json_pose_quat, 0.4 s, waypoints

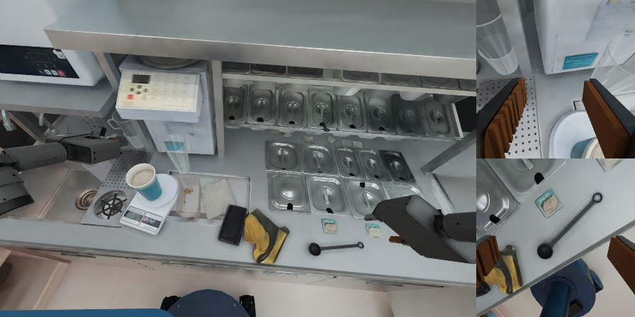R 382 -500 414, 27 3 -96, -66 -72 -21, 68. L 635 234 439, 74 -23 -64, -25 -97 6, 34. Base. Camera 236 -118 908, 59 -3 -81, -1 -100 3
{"right": {"position": [0.382, -0.500, 0.414], "rotation": [0.066, -0.920, 0.366, -0.123], "gripper": 0.068}, "left": {"position": [0.635, 0.234, 0.439], "rotation": [0.080, 0.899, -0.103, 0.419], "gripper": 0.034}, "base": [0.000, 0.000, 0.000]}

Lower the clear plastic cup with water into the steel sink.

{"right": {"position": [0.381, -0.501, 0.415]}, "left": {"position": [0.666, 0.155, 0.416], "rotation": [0.086, 0.900, -0.096, 0.416]}, "base": [0.000, 0.000, -0.002]}
